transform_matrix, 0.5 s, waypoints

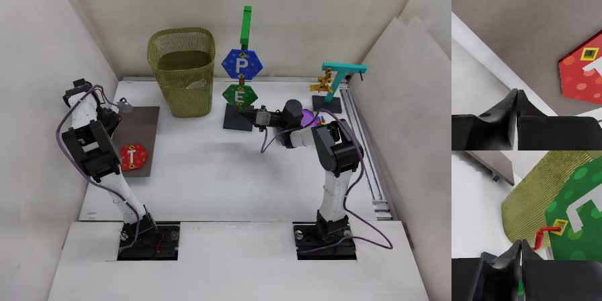R 419 -19 165, 14 99 4, 67 -12 73, 3. L 353 494 101, 16 -6 -99, -58 -81 -5, 0. Camera -190 44 943, 50 -1 -87, -1 -100 0
right matrix: -0.730 0.670 0.136 0.419 0.070 -0.125 0.990 -0.019 0.680 0.732 0.044 0.165; gripper: 0.003
left matrix: 0.795 -0.584 0.160 0.353 -0.584 -0.810 -0.055 0.494 0.162 -0.050 -0.986 0.101; gripper: 0.000

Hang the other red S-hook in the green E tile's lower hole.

right matrix: -0.710 0.690 0.144 0.412 0.076 -0.128 0.989 -0.020 0.700 0.713 0.038 0.166; gripper: 0.000
left matrix: 0.795 -0.582 0.170 0.353 -0.581 -0.811 -0.059 0.493 0.172 -0.051 -0.984 0.101
